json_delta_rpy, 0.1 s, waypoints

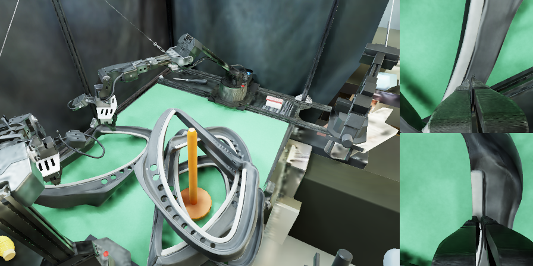R 288 43 84, 8 13 -99, 61 -79 -6, 0. L 249 325 108, -2 1 -100, -89 45 3, 0. Camera -335 523 723, 34 -65 -68, -89 -47 1

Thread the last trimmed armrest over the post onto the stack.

{"right": {"position": {"x": -3.4, "y": -16.5, "z": 41.7}, "rotation": {"roll": 1.9, "pitch": -0.5, "yaw": 0.1}, "grip": 0.01}, "left": {"position": {"x": -9.8, "y": -14.3, "z": 13.1}, "rotation": {"roll": -0.8, "pitch": 1.2, "yaw": -3.5}, "grip": 0.54}}
